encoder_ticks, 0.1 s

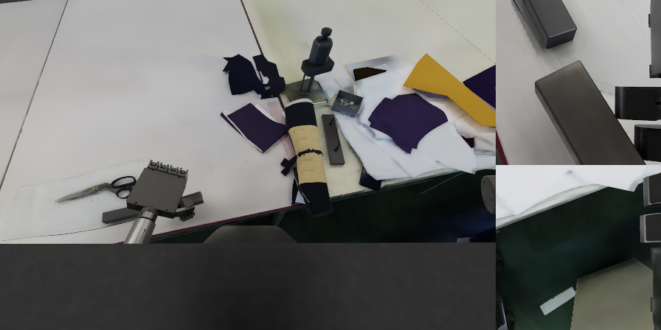R joints 158 -66 63 32 -26 -97 -101, 380 -798 264, 8 40 -91, 81 51 30, 64, tips -106 -38 151, -135 -104 151, -114 -126 153, -51 -80 41, -35 -101 42. L joints -37 -120 -76 105 -146 -17 20, 267 245 75, -15 22 -96, 84 54 -1, 29, tips -109 52 145, -119 100 138, -88 107 137, -47 84 40, -29 104 40. Torso joints 14. Base. Head 0 61. Camera 38 2 763, 48 1 -88, 0 -100 -1
3851,1297,2768,2410,1753,941,895,64,-106,-38,151,-135,-104,151,-114,-126,153,-51,-80,41,-35,-101,42,1625,682,1188,3248,383,1855,2277,29,-109,52,145,-119,100,138,-88,107,137,-47,84,40,-29,104,40,14,0,0,2048,2048,2746

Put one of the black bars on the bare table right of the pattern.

3851,1297,2768,2410,1753,941,895,61,-106,-38,151,-135,-104,151,-115,-126,153,-52,-80,41,-35,-101,41,1640,682,1213,3283,391,1883,2278,20,-109,51,145,-119,100,138,-88,107,138,-47,84,40,-29,104,40,14,0,0,2048,2048,2746
